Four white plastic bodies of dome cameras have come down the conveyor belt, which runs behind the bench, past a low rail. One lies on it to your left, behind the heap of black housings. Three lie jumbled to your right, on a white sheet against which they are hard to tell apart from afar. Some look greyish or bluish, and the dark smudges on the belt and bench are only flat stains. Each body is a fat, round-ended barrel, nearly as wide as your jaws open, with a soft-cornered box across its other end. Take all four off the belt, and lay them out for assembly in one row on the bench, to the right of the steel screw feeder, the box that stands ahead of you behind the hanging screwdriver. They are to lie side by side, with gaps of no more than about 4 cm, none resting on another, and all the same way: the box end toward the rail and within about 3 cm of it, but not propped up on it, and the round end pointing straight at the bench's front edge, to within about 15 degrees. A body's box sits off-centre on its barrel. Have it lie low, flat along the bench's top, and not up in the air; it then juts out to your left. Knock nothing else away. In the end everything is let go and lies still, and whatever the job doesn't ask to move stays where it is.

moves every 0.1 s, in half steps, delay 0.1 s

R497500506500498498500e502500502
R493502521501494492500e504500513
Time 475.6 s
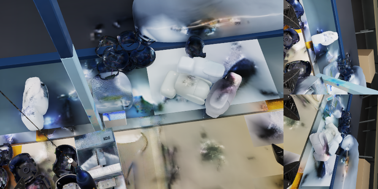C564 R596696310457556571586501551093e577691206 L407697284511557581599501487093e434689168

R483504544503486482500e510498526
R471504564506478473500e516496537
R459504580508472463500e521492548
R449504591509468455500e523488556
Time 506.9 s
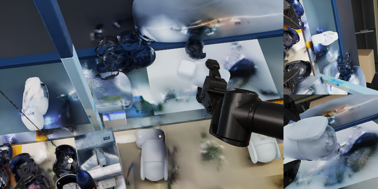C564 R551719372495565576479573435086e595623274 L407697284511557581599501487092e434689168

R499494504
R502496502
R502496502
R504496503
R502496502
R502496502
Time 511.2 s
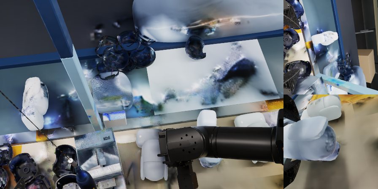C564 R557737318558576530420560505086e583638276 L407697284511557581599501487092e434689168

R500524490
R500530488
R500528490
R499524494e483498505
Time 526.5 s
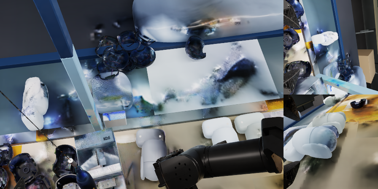C564 R562735312568558545438578492092e580642276 L407698285510557581599500487092e434689170

L486554573497488493500e498516562
L489566591495488491500e497516581
L496574609491486492500e496514597
L503578618488486496500e494508609
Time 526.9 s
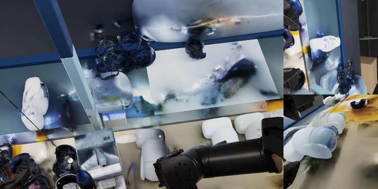C564 R562735312568558545438578492092e580642276 L403709300504560580600497498092e433691182

L513576622486490500500e496500613
L515570618485490506500e495490615
L518558612484492510500e496482613
L518546602484494514500e494474609
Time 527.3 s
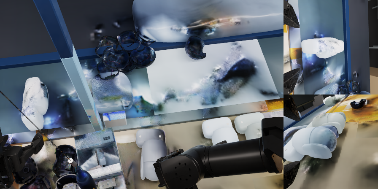C564 R562735312568558545438578492092e580642276 L403725323495568574600499508092e433691203

L510534589483494516500e496470601
L505522572485496518500e496468586
L499512555487496516500e497470568
L498506538490496513500e498476550
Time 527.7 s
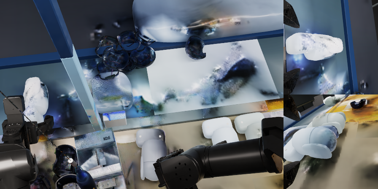C564 R562735312568558545438578492092e580642276 L404731339483574565599512512092e432686221

L496502522494498509500e499484530
L500500510e498494512
hold
hold
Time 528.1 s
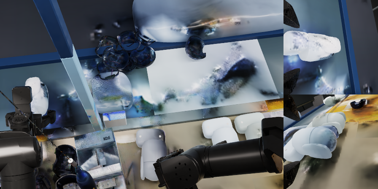C564 R562735312568558545438578492092e580642276 L404732343479575562598517513092e432683227

hold
hold
L491522519
L484544538500500498500
L483558540
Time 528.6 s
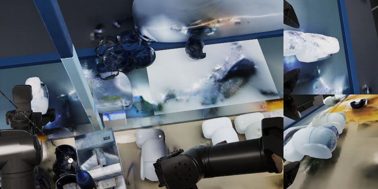C564 R562735312568558545438578492092e580642276 L403734346479575563598517513092e431682229

L486552536
L491544531e480472533
L497526518e478480521
L491508503498500502460
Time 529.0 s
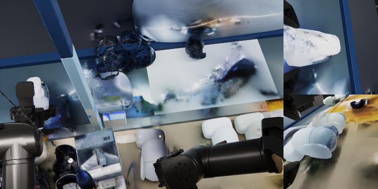C564 R562735312568558545438578492092e580642276 L401743353480575563598516513092e430678235

L498500502500500500460
L500500502500500500460
L500500500500500500460
L500500500500500500460
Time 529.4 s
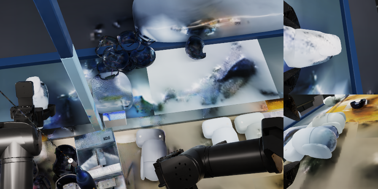C564 R562735312568558545438578492092e580642276 L400744353479575562598516513088e428677235

L500496498
L500492498
L493478507
L485468516
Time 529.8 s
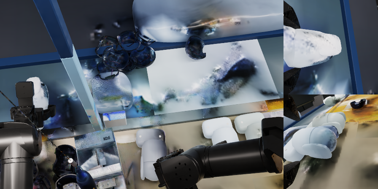C564 R562735312568558545438578492092e580642276 L400743352479576562598516513088e428676235

L483460519e473478516
L485462516e473478514
L485476508
L495488507
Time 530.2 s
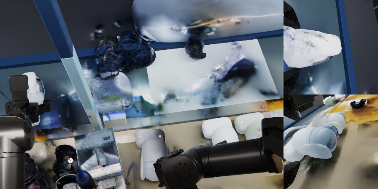C564 R562735312568558545438578492092e580642276 L397737355479576562598516513088e424674237

L502496502
hold
L502496502
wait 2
L508492511502504498490e499496506
L535476536507512497490e498488514
L570448566511524496490e498476526
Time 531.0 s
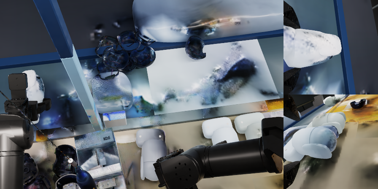C564 R562735312568558545438578492092e580642276 L399736357481575563598515511088e424672239

L607420590517538493490e498464536
L633398603522548491490e499456544
L650386597521554493490e498446548
L661376583521560497490e498436550
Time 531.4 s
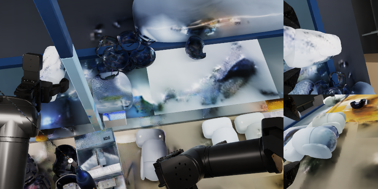C564 R562735312568558545438578492092e580642276 L422720374506567574598509484088e424665245

L660372563520564501490e498430550
L650378539515566505490e499424546
L632390513511564508490e497420544
L604400495508562511490e496420538
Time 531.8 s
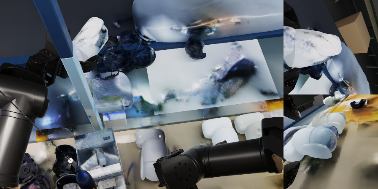C564 R562735312568558545438578492092e580642276 L456695385541557571581512443088e424652255

L574414480506558515490e495422530
L546428469503550519490e494426523
L522440465501542520490e493432517
L503452466499536520490e496438513
